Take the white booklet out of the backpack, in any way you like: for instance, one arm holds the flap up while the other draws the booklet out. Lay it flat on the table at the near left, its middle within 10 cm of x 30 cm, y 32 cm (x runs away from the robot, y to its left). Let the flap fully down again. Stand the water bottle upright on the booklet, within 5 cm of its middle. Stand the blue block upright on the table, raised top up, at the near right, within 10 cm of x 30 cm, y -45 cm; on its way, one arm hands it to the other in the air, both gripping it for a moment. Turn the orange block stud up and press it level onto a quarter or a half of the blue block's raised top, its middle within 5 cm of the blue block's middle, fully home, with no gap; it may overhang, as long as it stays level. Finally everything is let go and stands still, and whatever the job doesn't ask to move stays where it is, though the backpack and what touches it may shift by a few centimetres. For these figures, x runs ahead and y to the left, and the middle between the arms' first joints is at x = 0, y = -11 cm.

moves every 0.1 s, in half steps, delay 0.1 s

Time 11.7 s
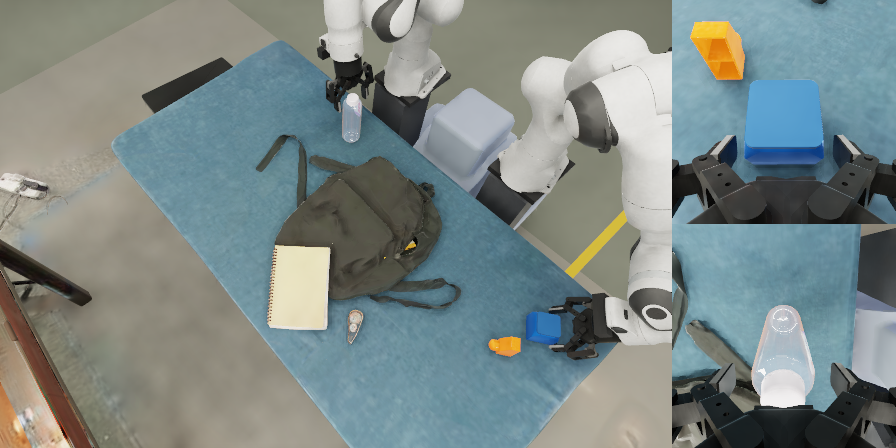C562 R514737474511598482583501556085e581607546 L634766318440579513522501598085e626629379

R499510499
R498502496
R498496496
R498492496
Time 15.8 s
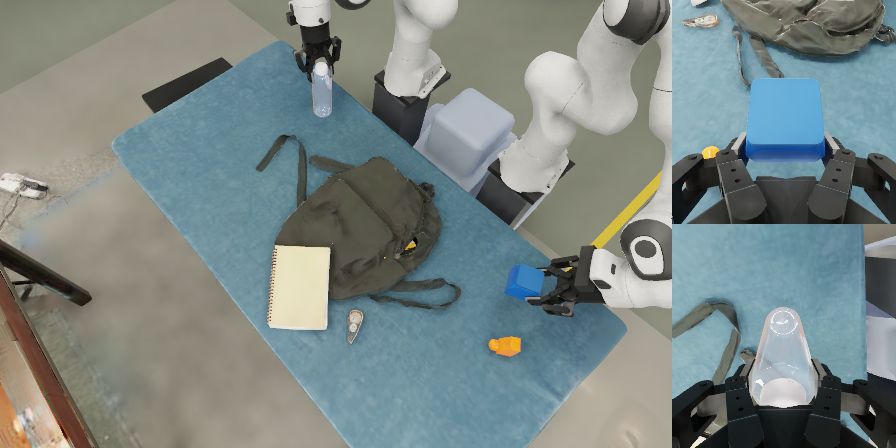C562 R490721486508597478589503545047e584608541 L613734337443578526540500592060e640607412

R364502542510506498490 L426488584497512497490
R362502544510506498490 L426490584496512499490
R362504546510508498490 L427490585496512499490
R361504548510508498490 L427492585496514499490
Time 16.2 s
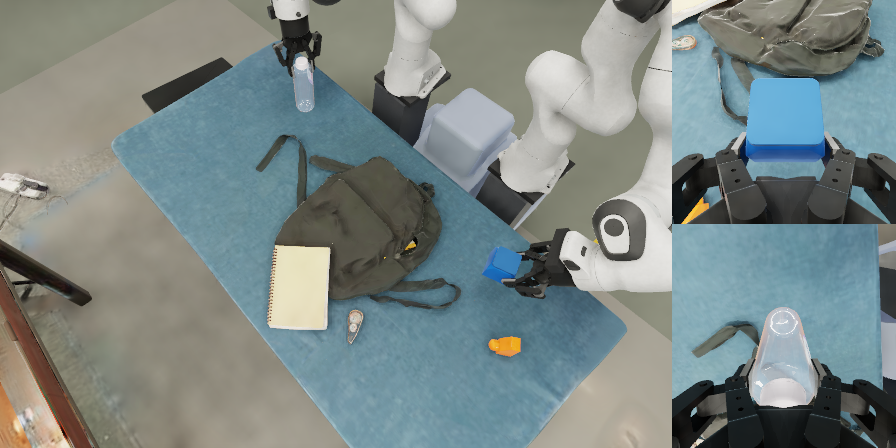C562 R475720492508597477592502540047e572604536 L600733348445578530548500588060e644605419

R361506551511508499490 L428492584497514497490
R363508552511506499490 L428492584497514497490
R364514553511506499490 L430494582497512497490
R364520553510504498490 L431494581497512497490
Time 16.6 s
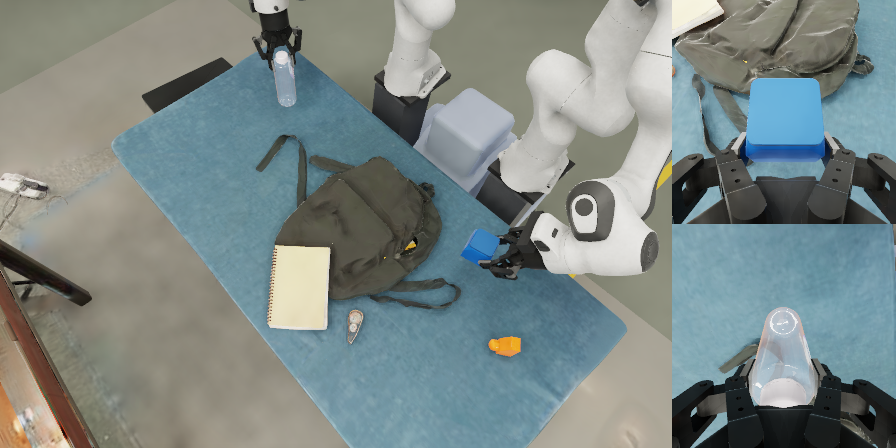C562 R461720497506597476594502535047e560603533 L589732359447578535555500584060e647604423

R367524553510504498490 L431494581496512499490
R388550545510502498490 L430494579496512499490
R408572534510500498490 L427494579496510499490
R426592526508500497490 L425492581497510500490
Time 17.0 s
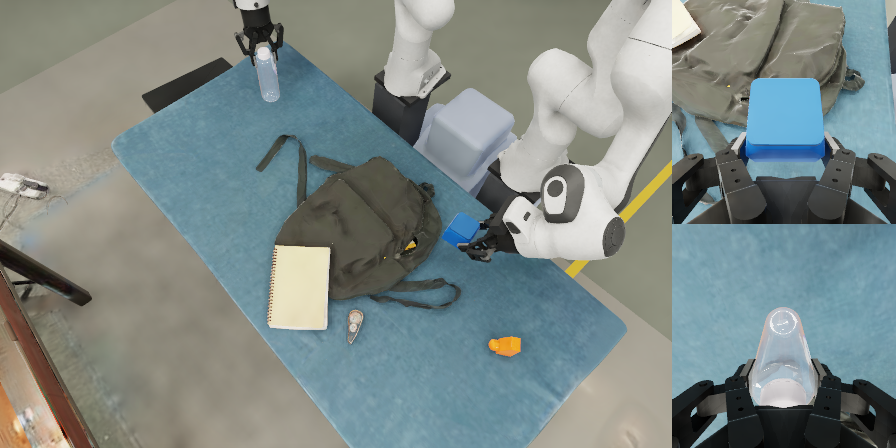C562 R449723503506597478594502534047e549604530 L579732369452578539562499579060e647604426

R443586516507500498490 L425492581496510502490
R451572510 L427494579496510502490
R455554508 L432494573496508502490
R458534505 L452496557
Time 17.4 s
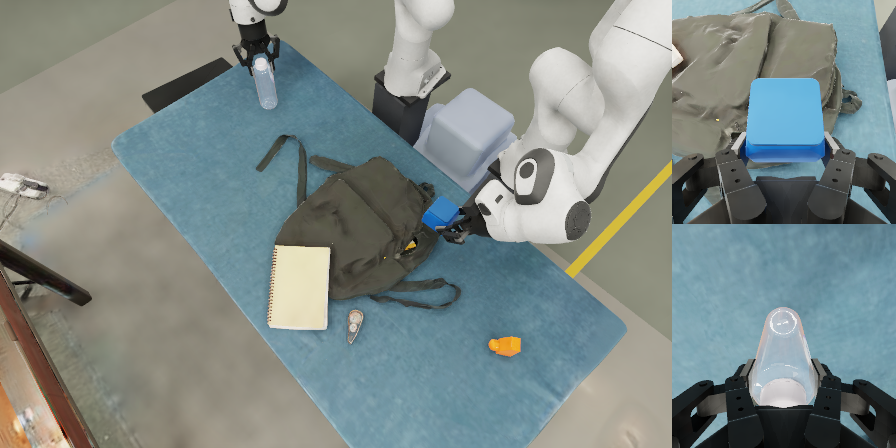C562 R447735505507598480594500534047e540606527 L567731380454578542568500574060e647604427

R458522502 L462496549497504500490
R459516501 L467496543
R460514502 L470496540497502500490
R460516502 L472496537
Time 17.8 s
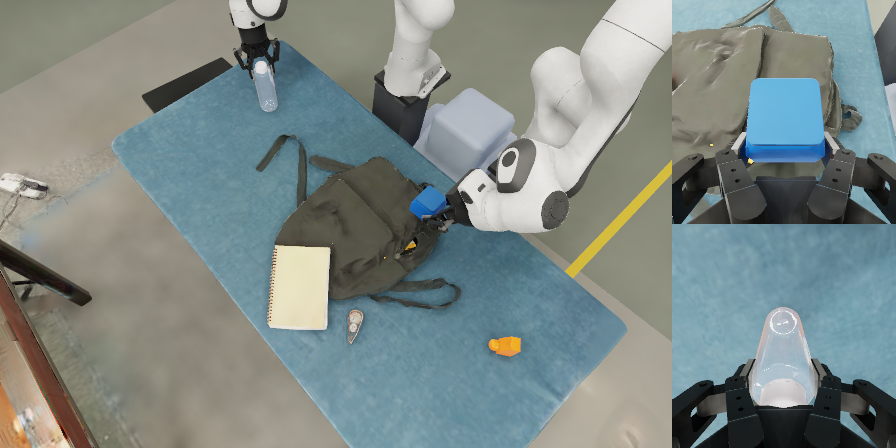C562 R447736505507598480594500534047e539606526 L562731385456578544570500571060e646604428

R460516502 L475496534497500500490
R460518502 L479498527
R460518502 L482498524497500500490
R460518502 L483498522
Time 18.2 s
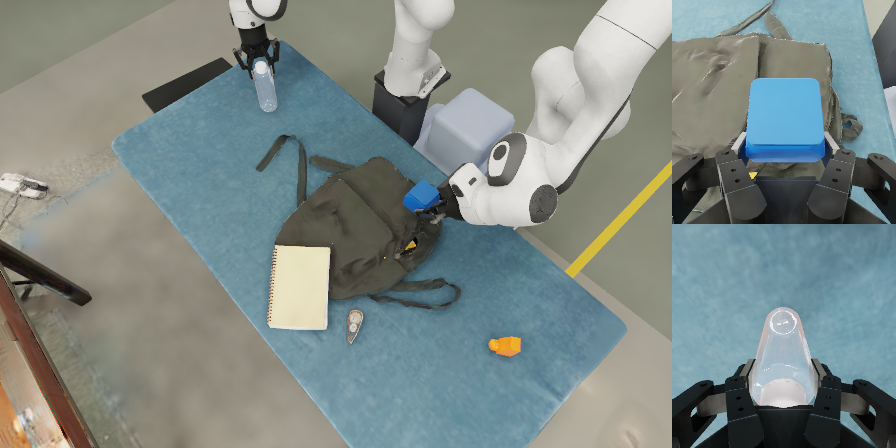C562 R447736505507598480594500534047e538607526 L559730389457578545572500569060e645604428

R460518502 L483498522
R462516501 L481498521497498500490
R466516502 L487500518
R475514501 L491500513
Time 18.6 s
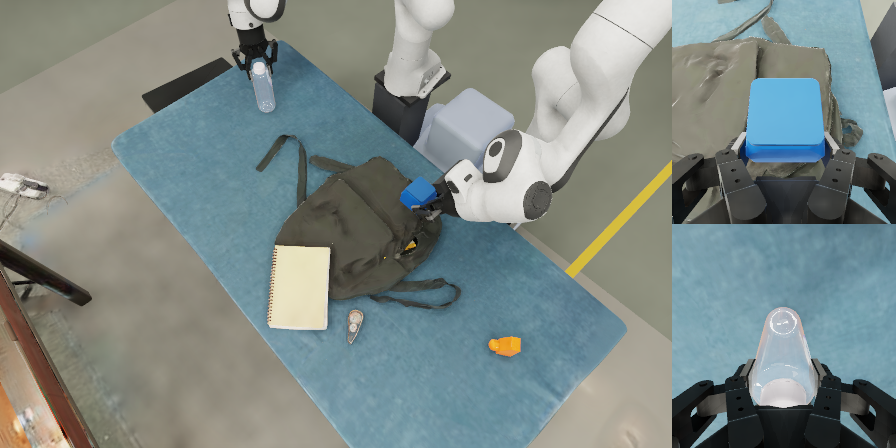C562 R444737505506598480594501534047e536607526 L557730391457578546573500568060e645604428

R485510502 L495500509
R493504502 L496500507
R501506501 L496500507
R506504502 L498500509
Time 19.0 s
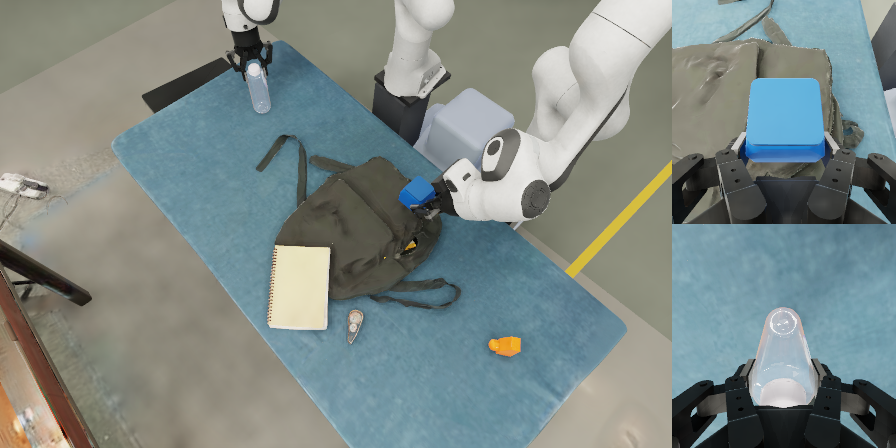C562 R441738505506598481594501534047e533608525 L556730391457578545573500569060e644604428

R507504501 L499500510
R507504501 L502498507
R507504501 L502496504
R507504501 L501496501
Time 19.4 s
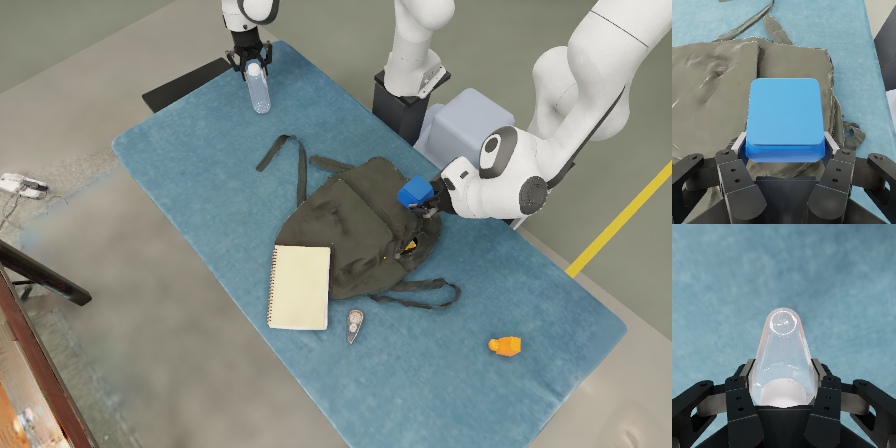C562 R441738505506598481594501534047e533608525 L556731392457579544572500570060e645604429

R507504501
R507504501
R507504501
R507504501
